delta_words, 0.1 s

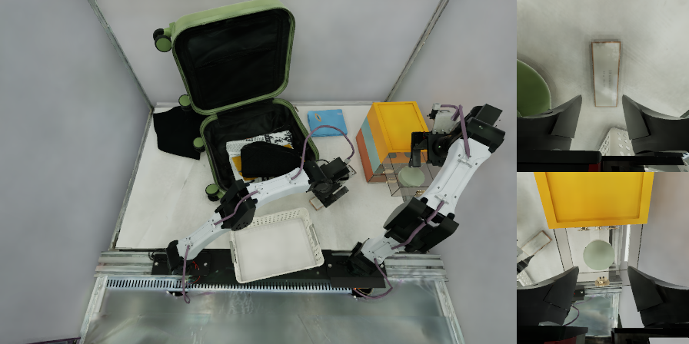R 502 697 423, 7 88 48, 100 -7 -1, 83. L 218 906 412, 40 88 26, 53 1 -85, 70. Camera 956, -3 87 49, 100 3 0

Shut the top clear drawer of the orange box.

R left 5 down 2 near 21 tipaway 2 cw 3 tipleft 4 open 1 L left 26 up 65 away 4 tipaway 1 ccw 2 tipright 3 open 1
